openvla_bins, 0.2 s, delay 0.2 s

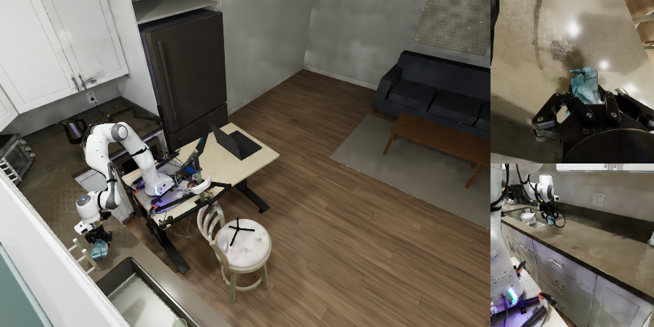R -831 477 1572, 0 85 53, 100 -5 8, 59. Camera 1480, 0 -74 -67

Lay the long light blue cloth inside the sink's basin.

156 143 103 127 111 112 58
